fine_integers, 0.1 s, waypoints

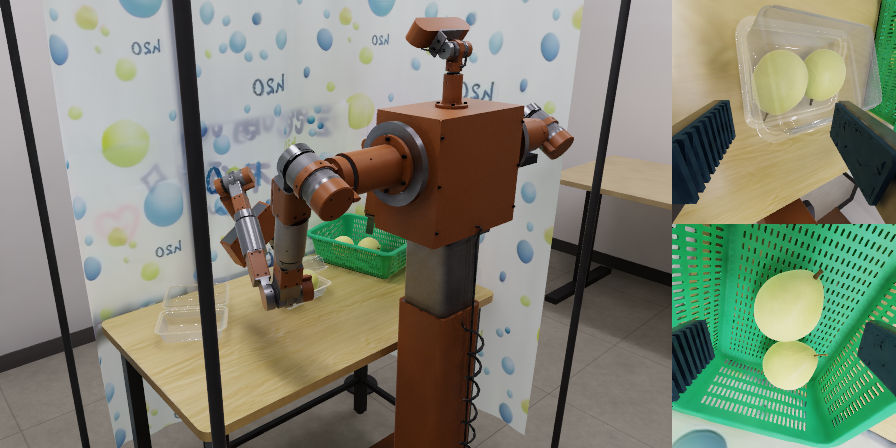R 541 -296 139, 18 -1 -98, -56 82 -11, 87. L 477 155 149, 6 -51 -86, 9 -86 51, 58. Camera -779 960 802, 72 -60 -34, -64 -77 0
54142,-29579,13851,-8861,28367,-866,8735,47729,15451,14859,26032,1412,447,5776

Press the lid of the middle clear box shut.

54126,-29570,13813,-8832,28391,-821,8800,47651,14795,14925,25998,1544,336,8544
